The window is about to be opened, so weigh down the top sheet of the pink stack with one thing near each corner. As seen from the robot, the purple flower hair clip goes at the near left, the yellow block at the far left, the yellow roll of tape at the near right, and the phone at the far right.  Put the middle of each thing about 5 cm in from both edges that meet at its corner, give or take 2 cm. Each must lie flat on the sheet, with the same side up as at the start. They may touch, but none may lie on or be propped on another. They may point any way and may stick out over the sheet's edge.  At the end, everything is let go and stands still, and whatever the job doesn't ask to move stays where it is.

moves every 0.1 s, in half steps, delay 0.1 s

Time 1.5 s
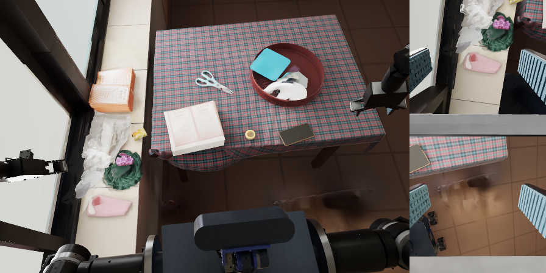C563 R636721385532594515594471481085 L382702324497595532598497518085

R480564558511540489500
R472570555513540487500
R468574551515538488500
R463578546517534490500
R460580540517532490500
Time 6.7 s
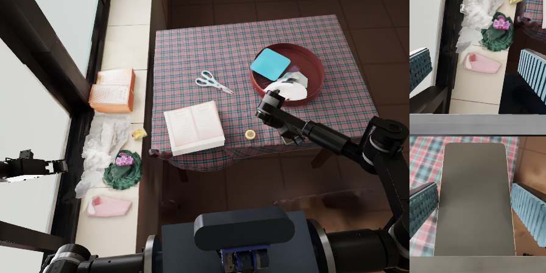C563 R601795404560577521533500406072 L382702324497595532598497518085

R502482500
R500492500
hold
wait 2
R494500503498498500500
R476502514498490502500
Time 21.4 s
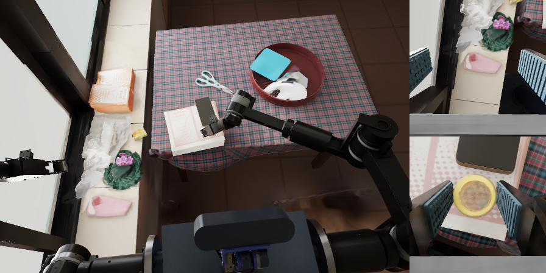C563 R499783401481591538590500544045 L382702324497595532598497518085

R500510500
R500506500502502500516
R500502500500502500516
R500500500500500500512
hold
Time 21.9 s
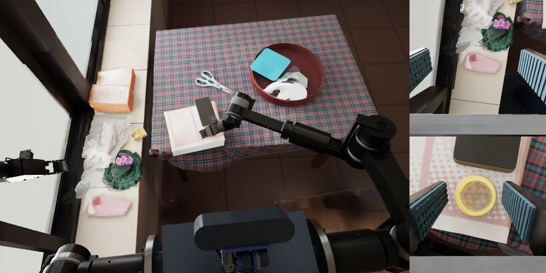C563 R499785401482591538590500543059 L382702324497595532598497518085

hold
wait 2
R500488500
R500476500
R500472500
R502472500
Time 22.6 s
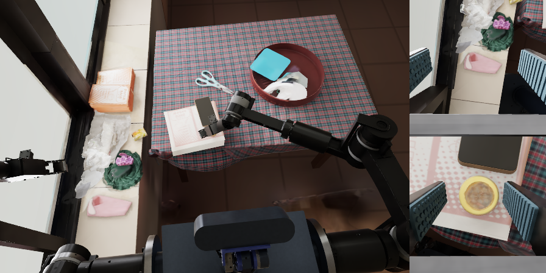C563 R498781400481591538590500544059 L382702324497595532598497518085

R502480500
R502494500
R500500500
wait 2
R508498503
R527496509
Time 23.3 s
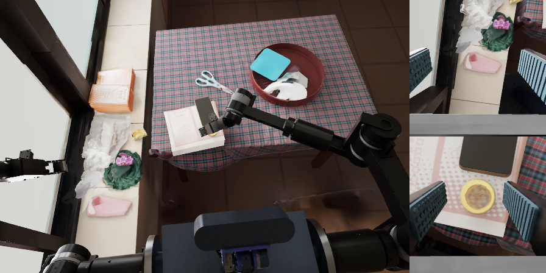C563 R499779401481591538590500544059 L382702324497595532598497518085

R557492516498500498500
R582488519
R603482517498502496500
R623478513496502496500
R628476505496502498500
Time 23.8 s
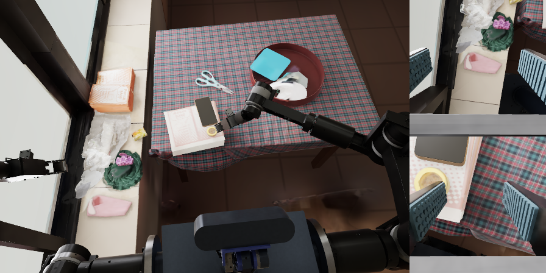C563 R521775404484592536590499544059 L382702324497595532598497518085

R637472494496502498500
R635472480496502498500
R628472471496502500500
R617472462496500500500
R601474458
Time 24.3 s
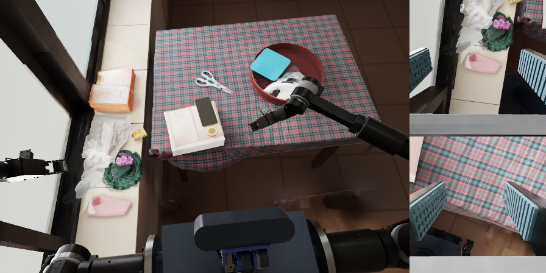C563 R554768397485593533590499544059 L382702324497595532598497518085

R583478454496502500500
R565484459
R546488469
R526492483
R511496493
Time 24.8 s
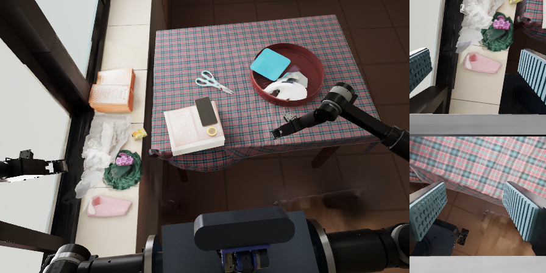C563 R569764388485594531590500543059 L382702324497595532598497518085

hold
hold
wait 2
L502496500
L506486503504500500500
L510472505508502501500
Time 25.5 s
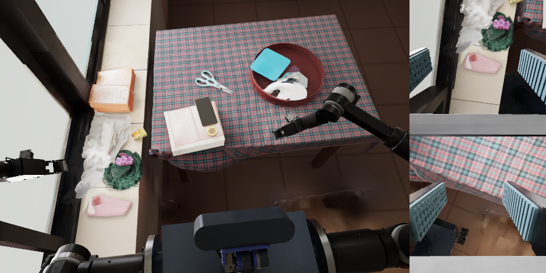C563 R569764388485594531590500543059 L382701325497594533598497518085

L515456508512502501500
L521442506516502502500
L526428505520502502500
L530416499524504503500
L535410494526504503500
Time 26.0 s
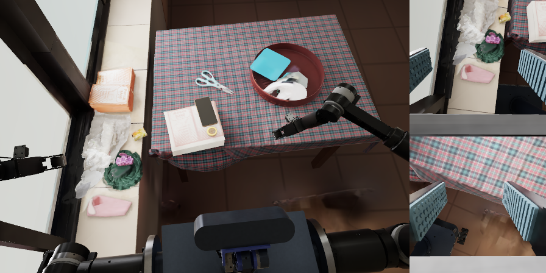C563 R569764388485594531590500543059 L388685326497588548599495515085

L540400486528504503500
L543396474530504505500
L546394463532504505500
L549396453534504506500
L553396439535502508500
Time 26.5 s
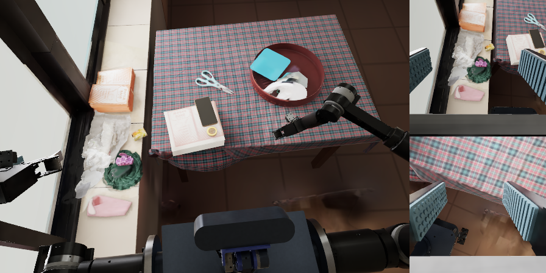C563 R569764388485594531590500543059 L400658318496571570599495511085

L552402427535502510500
L553412415537502510500
L554422407537500510500
L555436399537498510500
L554450393539496510500
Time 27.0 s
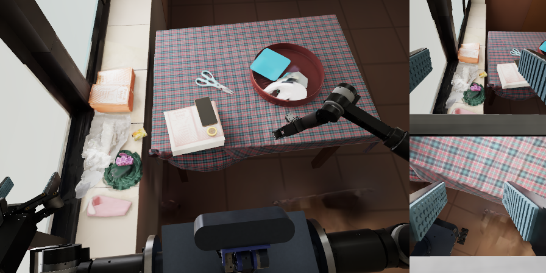C563 R569764388485594531590500543059 L414636294491543590599499510085

L550464393539496510500
L549480395539494510500
L547492394539492508500
L543504400539492508500
L540518406537490508500
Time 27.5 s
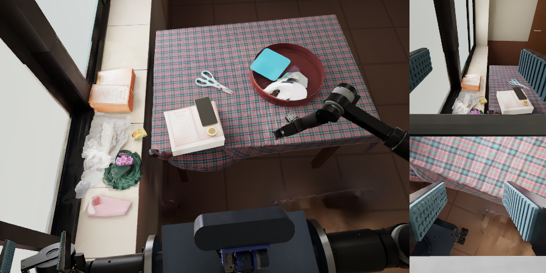C563 R569764388485594531590500543059 L427631266484507598599502516085

L535526413538490506500
L532534423536490504500
L529540433534488502500
L526544440534488502500
L521544452532490501500
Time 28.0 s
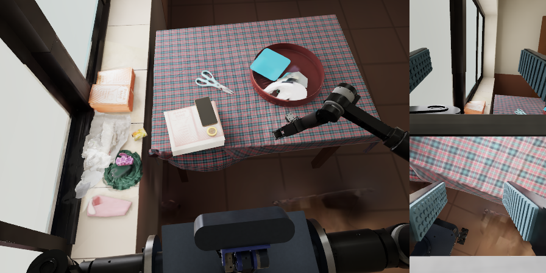C563 R569764388485594531590500543059 L436641246474475593596498526085

L518544460530490499500
L516546467528490499500
L513542475526492499500
L510536481524494499500
L509534487520494498500
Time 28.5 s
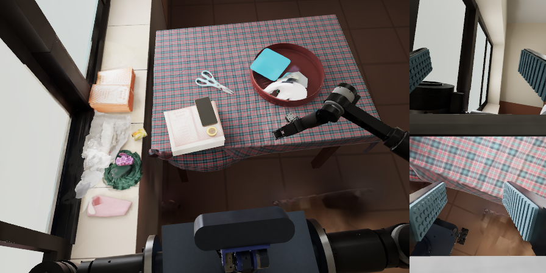C563 R569764388485594531590500543059 L440652238467453582594489532085

L507528491516494498500
L505520494512496497500
L504514496510498497500
L502510498506498499500
hold
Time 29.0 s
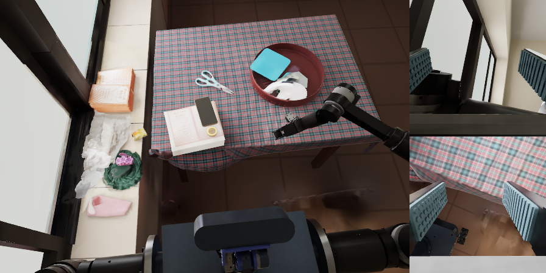C563 R569764388485594531590500543059 L441657237463445575593483533085

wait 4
L500500498
L498498496506502497500
L497498490515504494500
L498498484523504492500
L498498480529506489500
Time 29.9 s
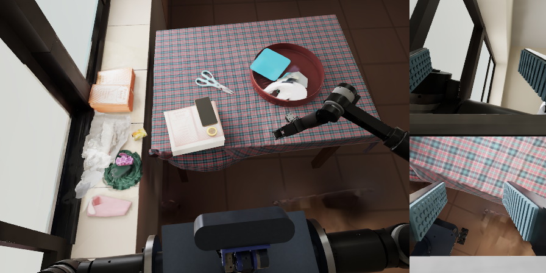C563 R569764388485594531590500543059 L441657235463440570593477529085

L497500476535510488500
L495502469544512487500
L494506463550514485500
L492510459552518485500
L493514455558522486500
